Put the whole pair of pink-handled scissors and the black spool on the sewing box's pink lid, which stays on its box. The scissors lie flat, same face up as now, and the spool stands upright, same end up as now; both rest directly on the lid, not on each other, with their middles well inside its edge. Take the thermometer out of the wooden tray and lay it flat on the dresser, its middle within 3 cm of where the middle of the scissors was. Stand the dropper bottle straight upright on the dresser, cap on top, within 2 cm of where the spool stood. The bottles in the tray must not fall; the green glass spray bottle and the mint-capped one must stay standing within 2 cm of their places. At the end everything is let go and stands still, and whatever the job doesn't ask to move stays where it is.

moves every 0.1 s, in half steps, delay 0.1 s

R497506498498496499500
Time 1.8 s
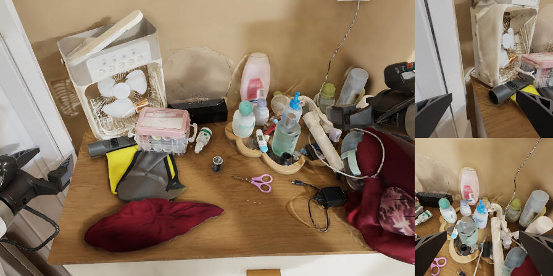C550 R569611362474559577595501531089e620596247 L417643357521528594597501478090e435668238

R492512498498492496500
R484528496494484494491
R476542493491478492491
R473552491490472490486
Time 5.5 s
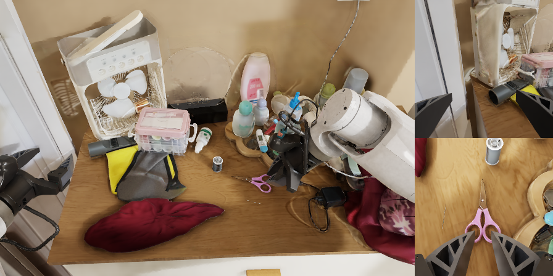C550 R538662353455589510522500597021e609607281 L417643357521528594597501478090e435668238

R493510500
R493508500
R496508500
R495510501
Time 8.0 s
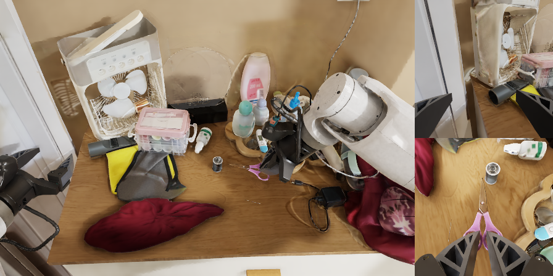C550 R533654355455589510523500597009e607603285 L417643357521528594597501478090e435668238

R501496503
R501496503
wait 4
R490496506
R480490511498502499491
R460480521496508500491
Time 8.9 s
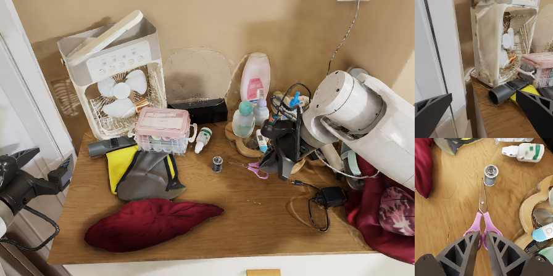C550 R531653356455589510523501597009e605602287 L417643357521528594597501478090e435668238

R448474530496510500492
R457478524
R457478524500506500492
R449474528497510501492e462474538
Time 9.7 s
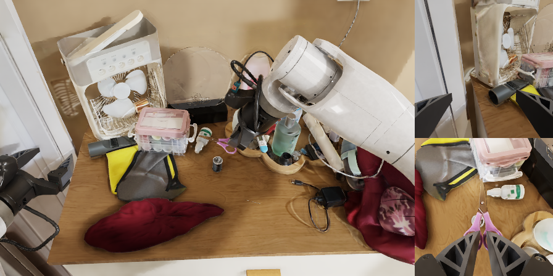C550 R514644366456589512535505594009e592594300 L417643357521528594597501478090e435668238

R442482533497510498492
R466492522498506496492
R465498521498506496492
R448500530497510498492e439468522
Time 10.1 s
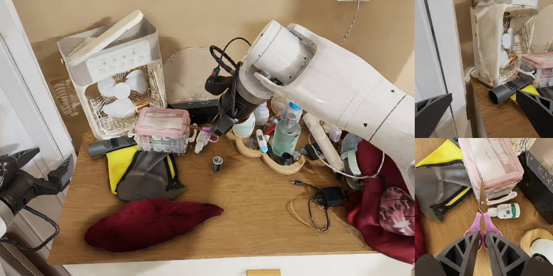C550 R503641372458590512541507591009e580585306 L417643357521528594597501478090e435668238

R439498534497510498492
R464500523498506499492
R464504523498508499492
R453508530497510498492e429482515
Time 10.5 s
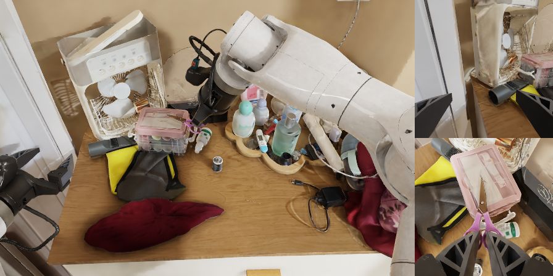C550 R494640377458590513546508588009e570582309 L417643357521528594597501478090e435668238

R447508527497508498492e422484515
R466506522499506497492
R476508518499506497492
R475512516
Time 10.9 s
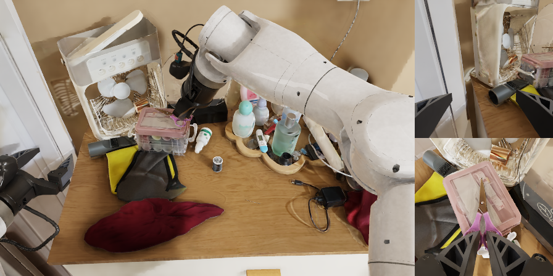C550 R485641382460591514551509585009e558580312 L417643357521528594597501478090e435668238

R477514512498504499492e458492501
R482512511e462488499
R493508512499504497492
R494510506
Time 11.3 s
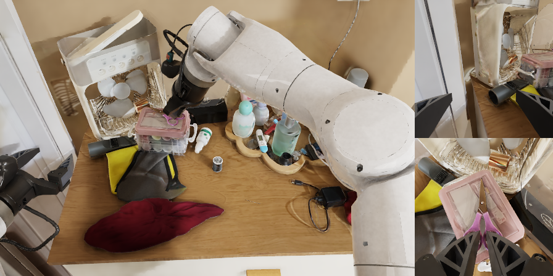C550 R480643385460591514554510584009e550579312 L417643357521528594597501478090e435668238

R497516501
R497518501e488492498
R496518500e484488496
R502514504
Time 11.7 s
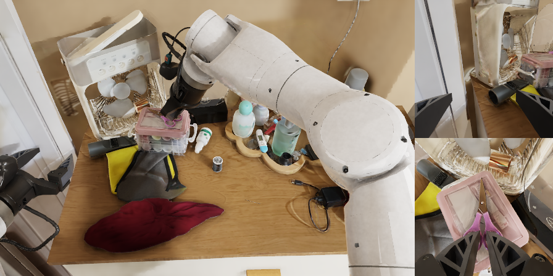C550 R479646385460591514554511583009e548579312 L417643357521528594597501478090e435668238

R503508502501500498514
R500504500500500500511
R501504498500500500507
hold
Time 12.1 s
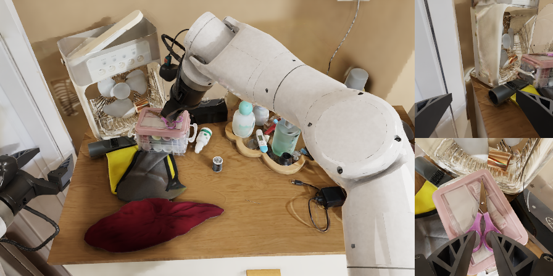C550 R479646386461591514554510584019e547578312 L417643357521528594597501478090e435668238

hold
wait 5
R500494500
R500488500
R510482494500502500500
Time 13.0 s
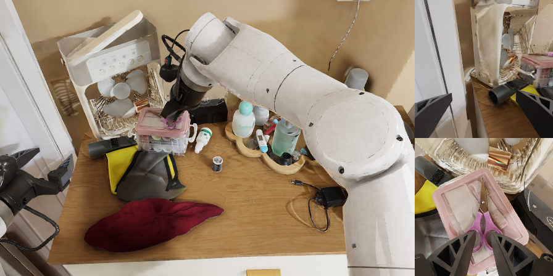C550 R479646385460591514554511584019e549577311 L417643357521528594597501478090e435668238

R521480487503504499500e529462486
R538488471506504501507e566450478
R557502461509504501507
R545508466
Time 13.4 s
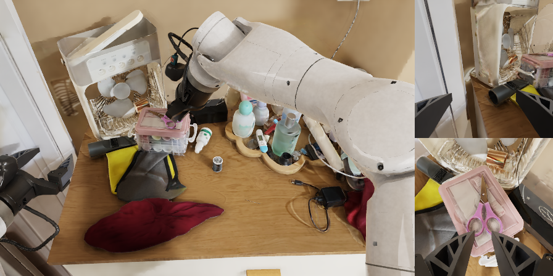C550 R487644381460590520557507582025e558571308 L417643357521528594597501478090e435668238

R538508466503504502508
R545514461508506502508e565470468
R555518453507504504500e571470460
R543514469
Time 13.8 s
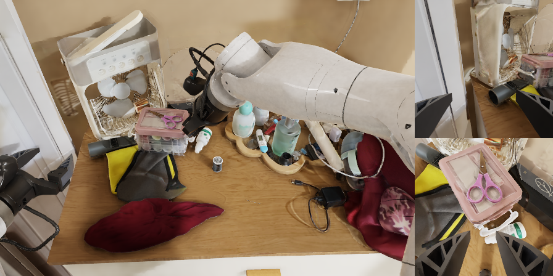C550 R495646373459587525559505581033e572567303 L417643357521528594597501478090e435668238

R538516469503504502507
R541516468508506502507
R543520465503504502500
R534516473503502502500
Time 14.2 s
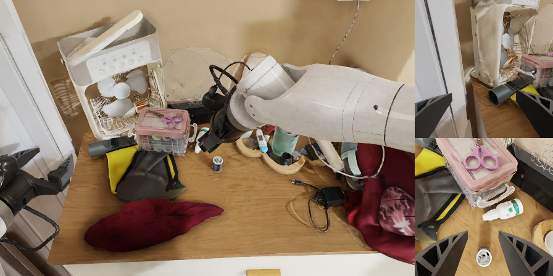C550 R503649367458586529561503579039e582566298 L417643357521528594597501478090e435668238

R520508486
R513510489502502501505
R515514490504502500505
R516518488
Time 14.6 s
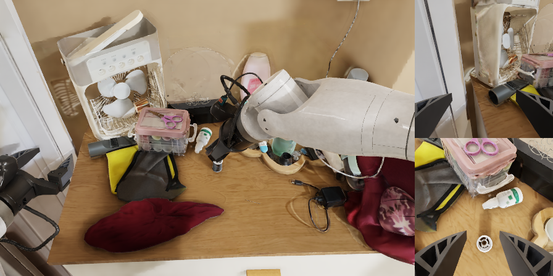C550 R506651365458585532562502578042e586567295 L417643357521528594597501478090e435668238

R512512491
R510510494502502501500
R510510494
R511510493
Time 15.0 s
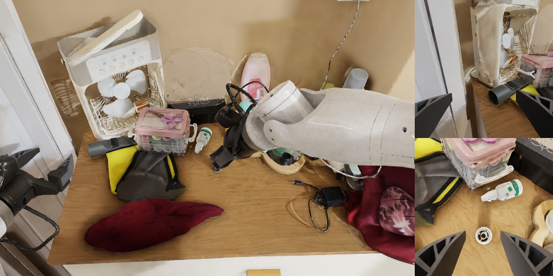C550 R508654363457584533563501578043e589568294 L417643357521528594597501478090e435668238

R510510494
R507508495503502499500
R505506499
R502502497
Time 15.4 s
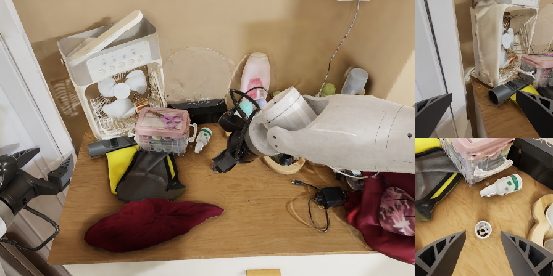C550 R510655362458584535564500577043e591569293 L417643357521528594597501478090e435668238

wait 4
R501504503
R498508503
R495518504
R494524506
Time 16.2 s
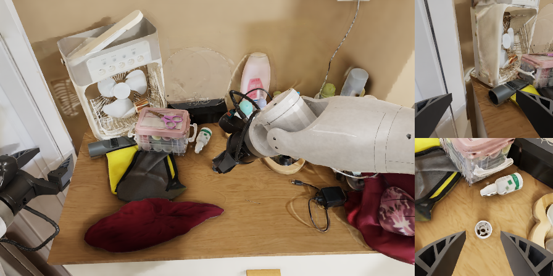C550 R509656363458584535564500577043e590569294 L417643357521528594597501478090e435668238

R493528508
R491530511
R492526509
R494522506
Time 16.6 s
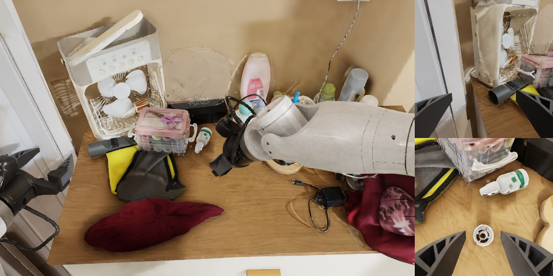C550 R508661364458584535564500577043e588571296 L417643357521528594597501478090e435668238

R495514504
R496510502
R498506503500498500460
R499502502500498500460
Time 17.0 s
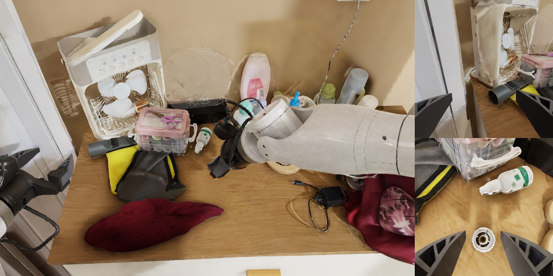C550 R507663365458584535564500577036e587572298 L417643357521528594597501478090e435668238

R501502503500500500471
R500502500500500500478
R500502500500500500478
R500502500500500500478
R499494502
R497486501
R494468503
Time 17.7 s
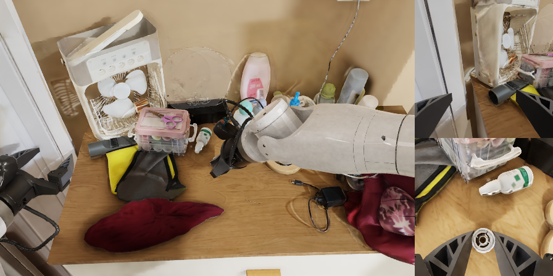C550 R507663365458584534564500577023e587571298 L417643357521528594597501478090e435668238

R490452506
R488444509
R488446509
R492458507e502496497
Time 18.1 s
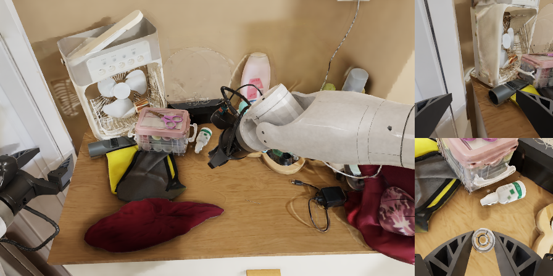C550 R505655366458584534564500577023e586569297 L417643357521528594597501478090e435668238

R494472506e504500498
R498486503
R499494502
R498496499
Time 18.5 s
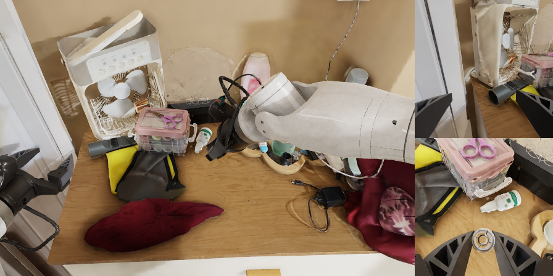C550 R504651367458584535564500577023e586568296 L417643357521528594597501478090e435668238

R498496499
R498496499
R500496500
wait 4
R491492504
R484484507498502499490
R468468516496502500490
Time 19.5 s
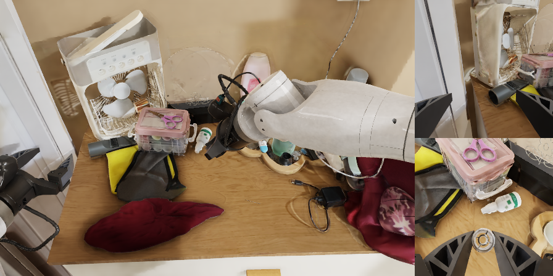C550 R503649367458584534564501577023e585567296 L417643357521528594597501478090e435668238

R456456525496502500490
R444458530497504501490
R440468532497504501490
R445478528496504500490
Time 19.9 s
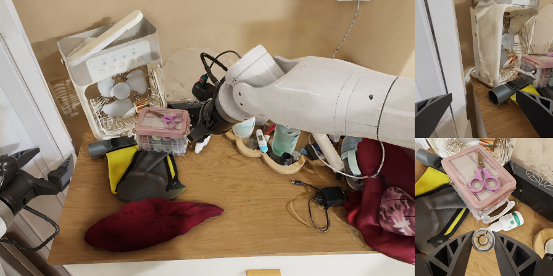C550 R493641372459585532566504575023e575565301 L417643357521528594597501478090e435668238

R442488529
R438494531497504501490
R435498529496504500490e417500519
R435500532496504500490e414504517
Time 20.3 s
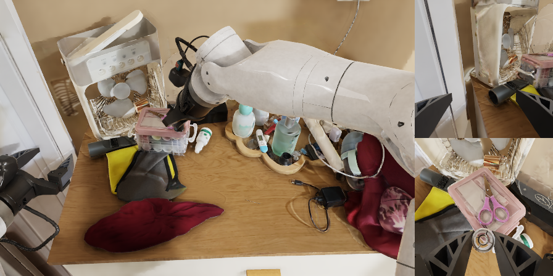C550 R480639378459586530568507573023e561566305 L417643357521528594597501478090e435668238

R445504531
R455506527497502498490
R467504518
R470506515
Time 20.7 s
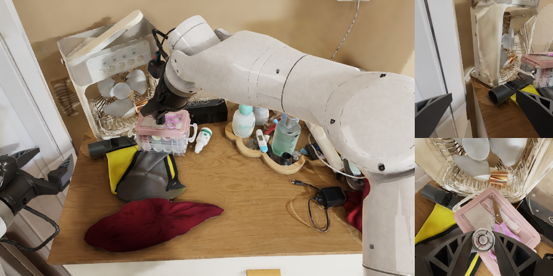C550 R471639382460587528569508572023e549567308 L417643357521528594597501478090e435668238

R477510512500502500490e459504499
R479512509e460500498
R488508514501502498490
R490504510
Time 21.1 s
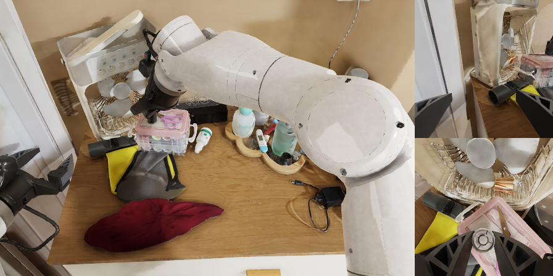C550 R467640384460587528570509571023e542569308 L417643357521528594597501478090e435668238

R494510503
R496514502
R498516503e483500497
R498516503e481498496
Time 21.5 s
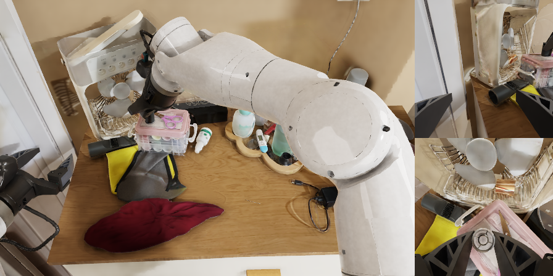C550 R465643385459587528570510571023e540570308 L417643357521528594597501478090e435668238

R501510505
R501504503500500500522
R501502503500500500522
R501504503500502500517
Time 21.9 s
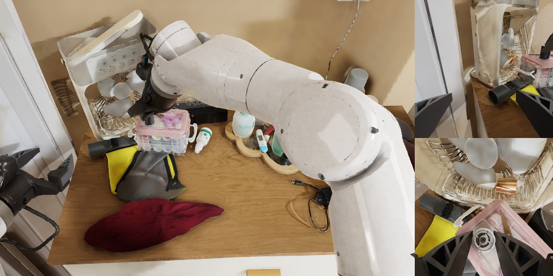C550 R465643385460587528570509571034e538570308 L417643357521528594597501478090e435668238

R502504501
hold
hold
hold
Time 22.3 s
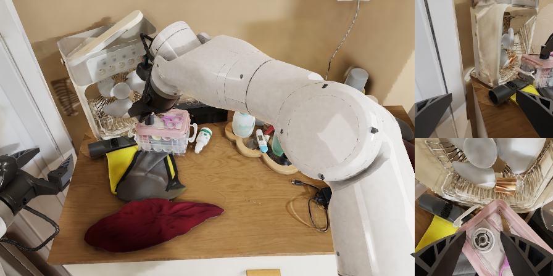C550 R465644385460587528570509571043e539569308 L417643357521528594597501478090e435668238

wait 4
R503492499
R506484497
R514470487
R519460479501504498500
R526462462505512499500e533434466
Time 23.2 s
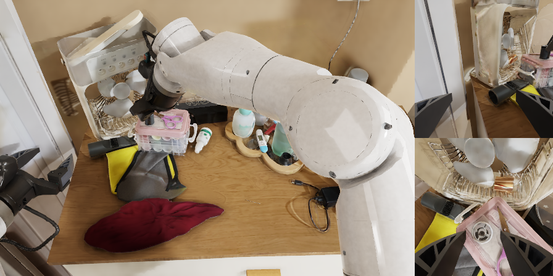C550 R467640384461587529571509570043e541566306 L417643357521528594597501478090e435668238

R531470446508516498500e539426456
R526486462505508496500
R532500465505512496500
R546506460510524494500
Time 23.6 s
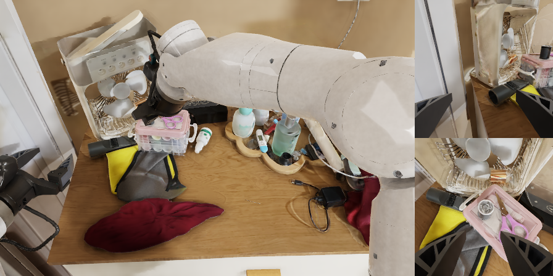C550 R472636376465586536578505563043e547555300 L417643357521528594597501478090e435668238

R541506457509518496500
R547510467509516496494
R562516476509522496494e545490486
R560516477507522495500e548498493
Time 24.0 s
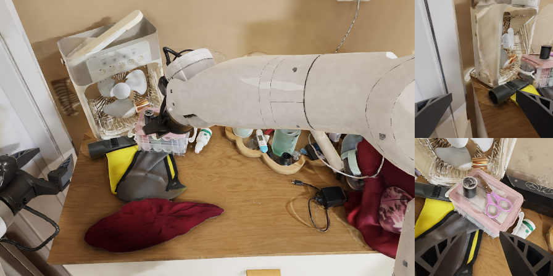C550 R483638370474584548587498550039e553548294 L417643357521528594597501478090e435668238

R555516476508520498500
R559516478508520498500
R564518481509522496500
R565518487509522496495e543514502
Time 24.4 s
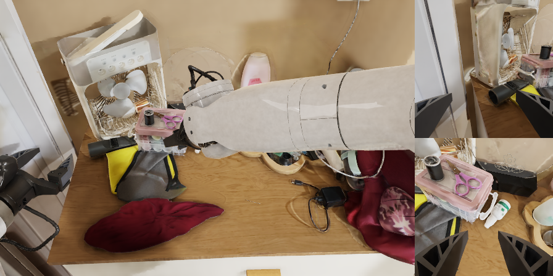C550 R497642366487580559594492532038e562548292 L417643357521528594597501478090e435668238

R568520486509522496495e551524508
R558518487508520498500
R557518493508520498500
R565518503511524497500
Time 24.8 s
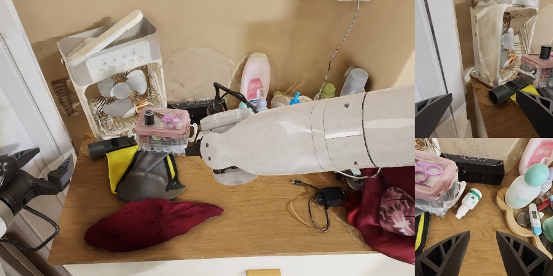C550 R511645364499576565598488515033e569551293 L417643357521528594597501478090e435668238

R564518505509522496500e530526512
R561522510507520495495e534536517
R554522515508520498495
R548518513508516498500
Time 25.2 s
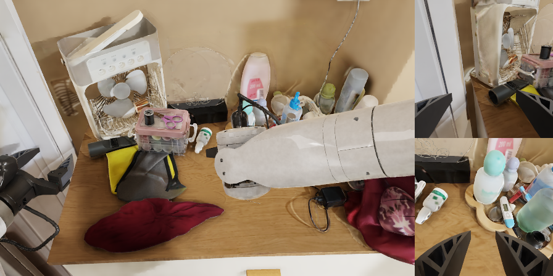C550 R524649366512571570599485498029e573555295 L417643357521528594597501478090e435668238

R532512509504510498500
R525514509503508499500
R522512515504508500500e510520510
R521512512504506498500e510520510
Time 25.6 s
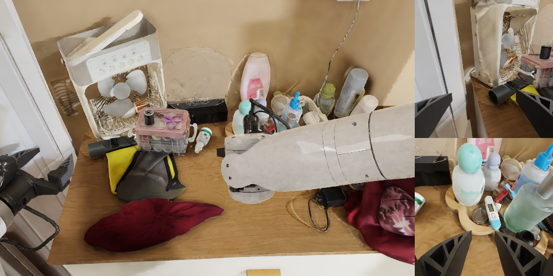C550 R529652368517568571598484491029e573557296 L417643357521528594597501478090e435668238

R515508511
R510506510502504501500
R511506509
R509506508501504498500
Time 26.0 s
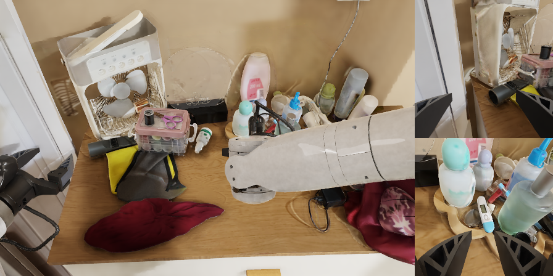C550 R532654370520567571598484488029e574559298 L417643357521528594597501478090e435668238

R511506509
R509506508503502499500
R506502506
R502500504
